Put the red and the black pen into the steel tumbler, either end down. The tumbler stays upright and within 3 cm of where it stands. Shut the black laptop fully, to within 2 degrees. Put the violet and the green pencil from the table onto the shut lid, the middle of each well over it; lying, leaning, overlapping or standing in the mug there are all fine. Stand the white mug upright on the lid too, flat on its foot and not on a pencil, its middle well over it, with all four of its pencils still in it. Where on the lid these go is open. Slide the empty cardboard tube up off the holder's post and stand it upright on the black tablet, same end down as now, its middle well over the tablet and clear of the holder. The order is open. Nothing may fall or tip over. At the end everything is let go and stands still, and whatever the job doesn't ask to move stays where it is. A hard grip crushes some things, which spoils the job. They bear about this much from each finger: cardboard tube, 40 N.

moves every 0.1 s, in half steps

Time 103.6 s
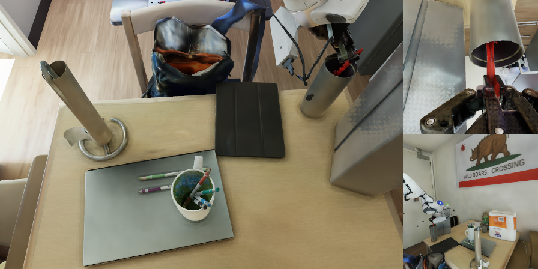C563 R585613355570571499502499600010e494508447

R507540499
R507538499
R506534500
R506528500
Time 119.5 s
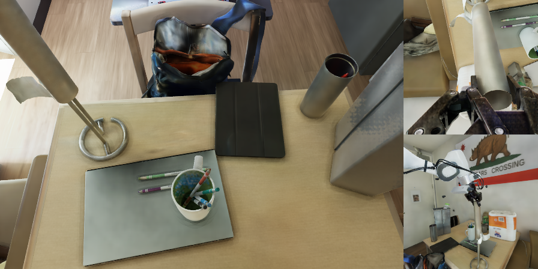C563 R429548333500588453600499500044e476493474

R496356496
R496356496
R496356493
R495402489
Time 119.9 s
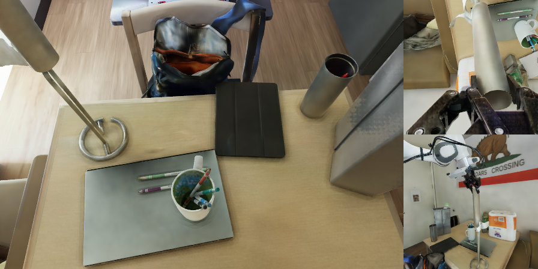C563 R430526335500588453600499500044e476493474

R492448486
R491488481
R489506483
R492508486
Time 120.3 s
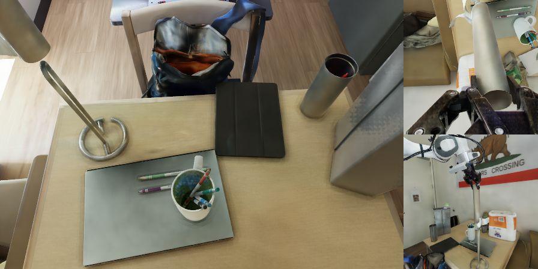C563 R429522334501588453600499500044e475494471

R493502490
R495494491
R497488494
R499486499
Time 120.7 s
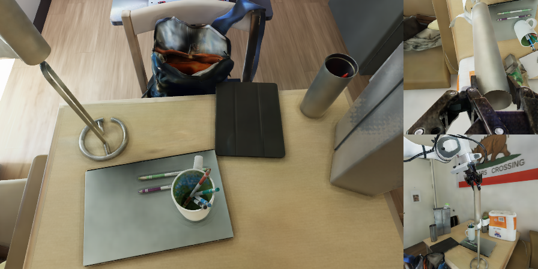C563 R429523333501589455600499500044e474495469

R500490500
R501494501
hold
hold
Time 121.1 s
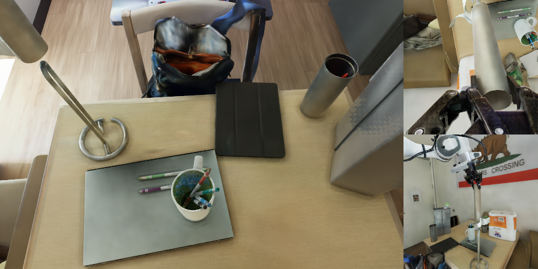C563 R429521332500589455600499500044e474496469

R500504503
R500504503
hold
hold
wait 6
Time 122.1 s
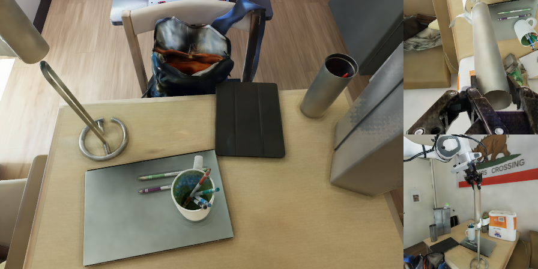C563 R429522333501589455600499499044e474495469

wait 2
R531496504
R561496506
R586496507
R570496508
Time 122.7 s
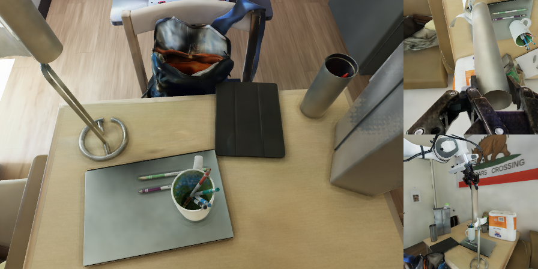C563 R436522333501589455600499500044e476494471

R573508511499496501490
R573520511499494501490
R582530511499490501490
R585544511499488501490
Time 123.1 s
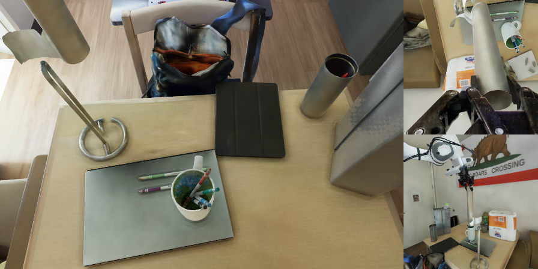C563 R447524334503590456600499504044e480492475

R585552511497488500490
R583558513497486500490
R558544512497490500490
R560544512497488500490
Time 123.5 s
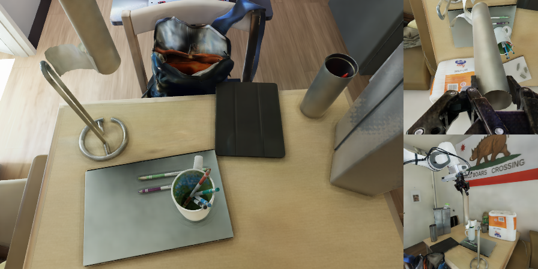C563 R458533335504590456600500509044e483490479

R562544510497486500490
R575552509496484498490
R561538506496486498490
R563540506496484498490
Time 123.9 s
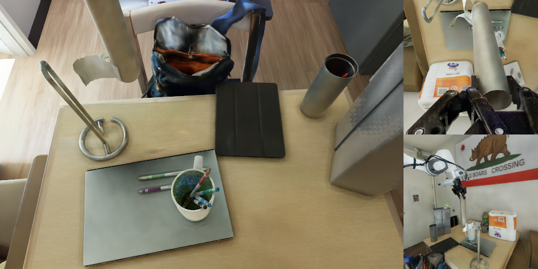C563 R466540336505590457599501514044e485489481

R568542508496484496490
R576548508496482496490
R562536505496486496490
R565538505496486496490
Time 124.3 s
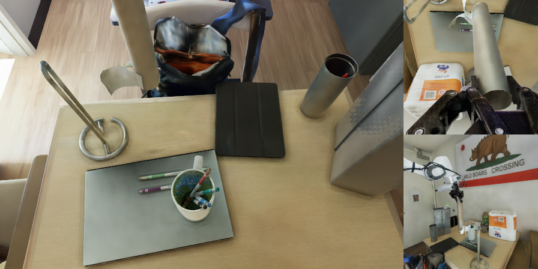C563 R475548337508590457598501520044e487489483

R568540505494484497490
R576548505494482497490
R562536505496486496490
R563536506496486496490
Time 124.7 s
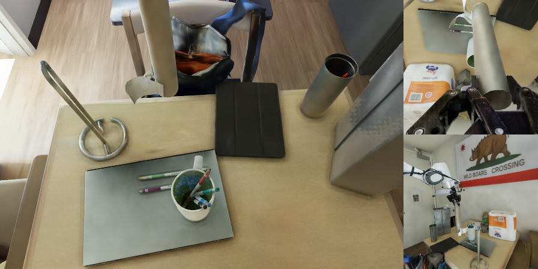C563 R483554337510590458597501525044e488488483

R566538503496484496490
R575546504496484496490
R561534503496486496490
R562536502496486496490
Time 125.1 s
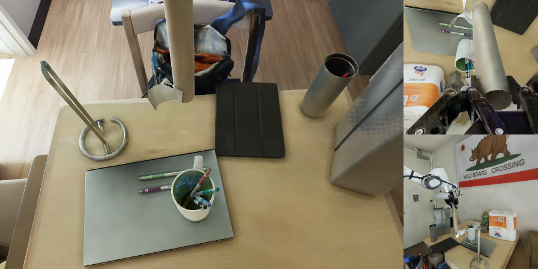C563 R492561338513590458595501530044e489488483

R566540501496486496490
R576548500496484496490
R561536498496486496490
R564540495496486496490
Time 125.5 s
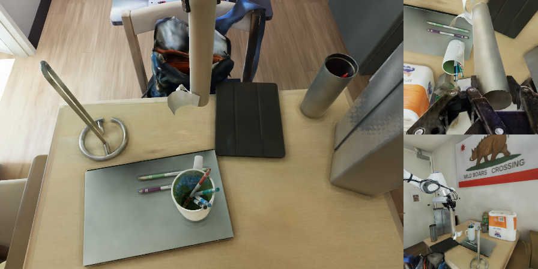C563 R501569340515590459593501536044e491489483

R567544492496486496490
R577554491497484494490
R563542491497486494490
R564544489497486494490
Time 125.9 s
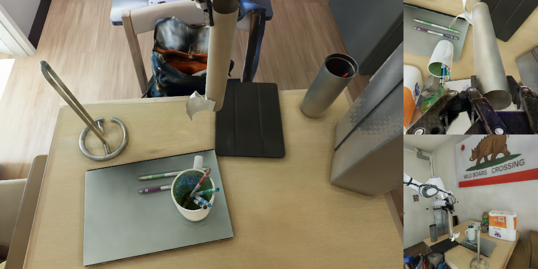C563 R510576341517590460591501542044e491489481

R567546489497486494490
R575552490497484494490
R561540489497486494490
R564544489496486493490
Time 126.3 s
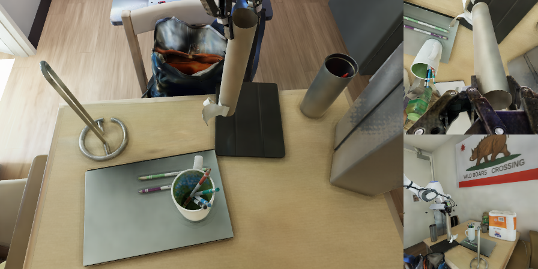C563 R519583342520590462588501547044e492490478

R567546489495486494490
R570550489496486496490
R560540491497488494490
R543542487497492494490
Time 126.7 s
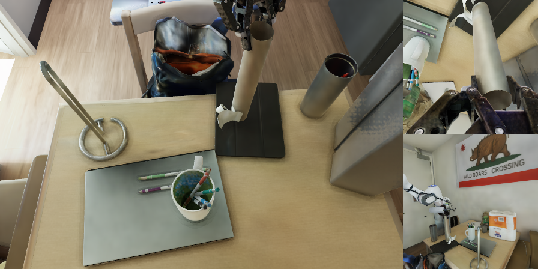C563 R527590343522590462586500552044e493491475

R527540485496494496490
R520540486497494497490
R520536486499494496490
R519528485499496496490
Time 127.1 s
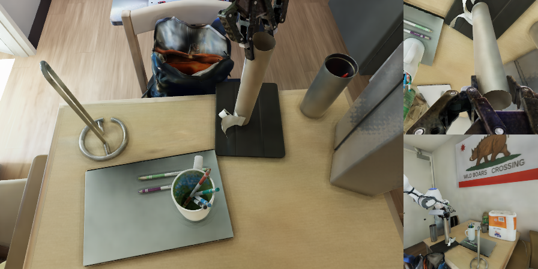C563 R529597343523590463585500553044e493492472

R516522485497496497490
R513518485496496496490
R512518486
R510518488
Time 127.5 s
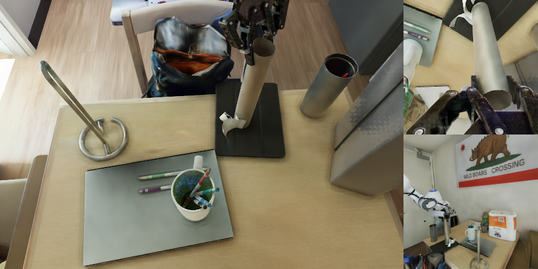C563 R529600343523590463584500554044e493493470

R510518488
R512514486
R512508486
R512502486
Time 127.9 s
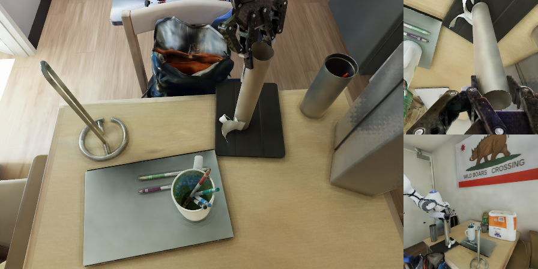C563 R529602343523590463584500554044e492494468

R512500486
R512498486
R510498488
R506500489
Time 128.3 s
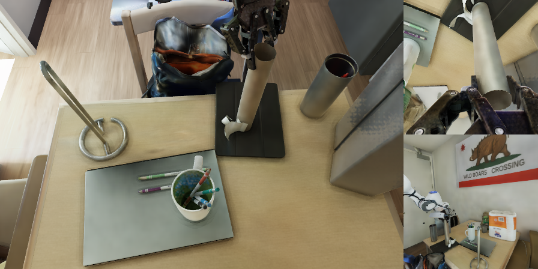C563 R530602342525589462584500555044e492494468

R502498490
R500498492
R497498494
hold
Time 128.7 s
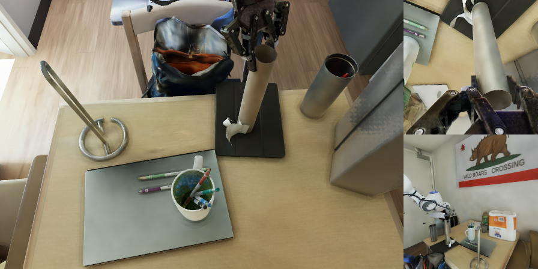C563 R531602341526589461584500555044e492494467

hold
hold
hold
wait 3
R500500503501500501540
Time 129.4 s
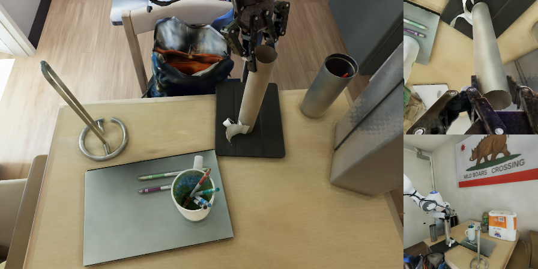C563 R531602341526589461584499555045e492495467

R500500503501500501540
R500500503501500501540
R500500503501500501533
R500500503501500501524
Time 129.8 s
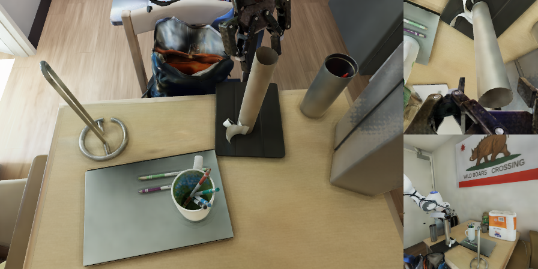C563 R531602341526589461584499555078e492495467

R500500503501500501514
R500500503501502501505
hold
hold
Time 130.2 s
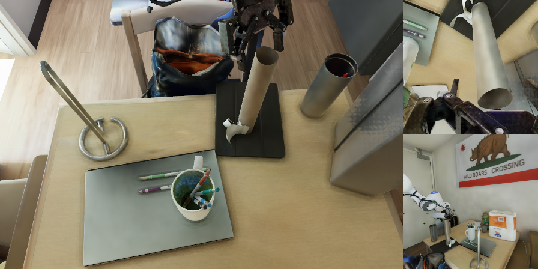C563 R531602341526589462584499555088e492495467

hold
hold
hold
hold
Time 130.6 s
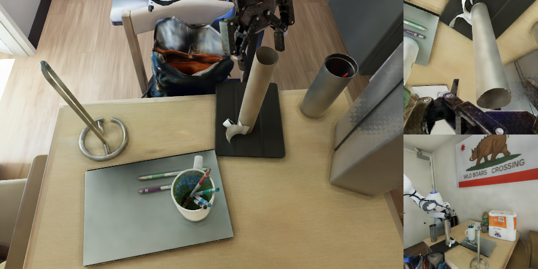C563 R531602341525589462584499554088e492494467

hold
R485456519
R475414537
R466374554
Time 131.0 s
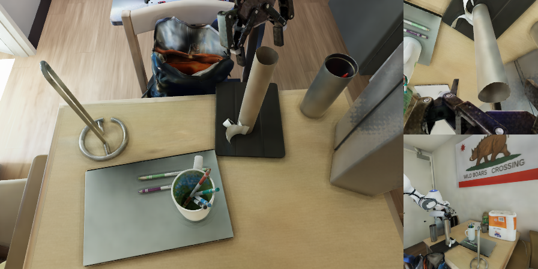C563 R529597342524589462584500554088e493493471

R458352567
R468392560
R479442547
R489490532
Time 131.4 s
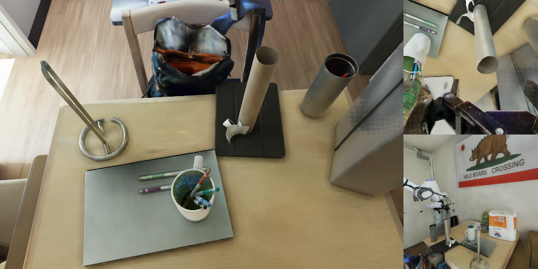C563 R525578348523589461585501552088e494488484

R494516520
R495520513500494497500
R496512504
hold
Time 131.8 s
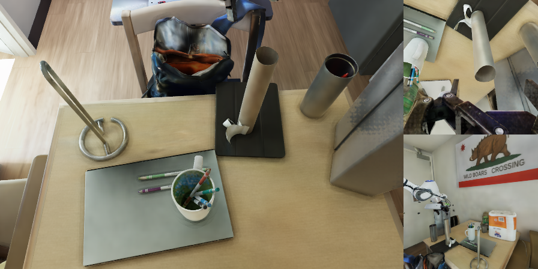C563 R524581351525590463584499554088e494488486

R503494494
R506494495
R506496497
R504498499
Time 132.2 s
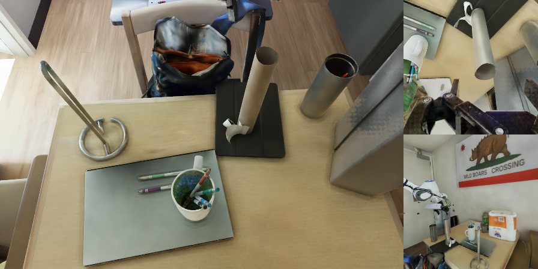C563 R525581350525589462584500555088e494488486

hold
hold
hold
hold
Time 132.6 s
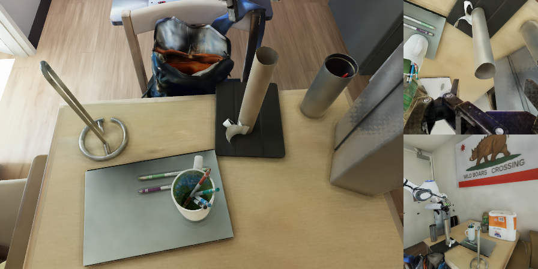C563 R525581350525589462584500555088e494488486

hold
hold
hold
hold
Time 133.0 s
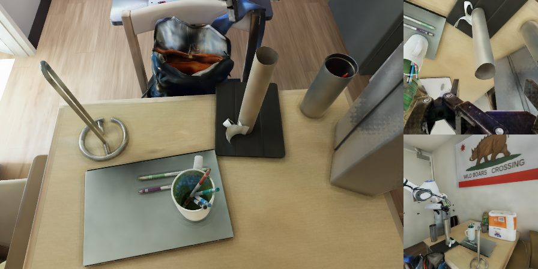C563 R525581350525589462584500555088e494488486

hold
hold
hold
hold
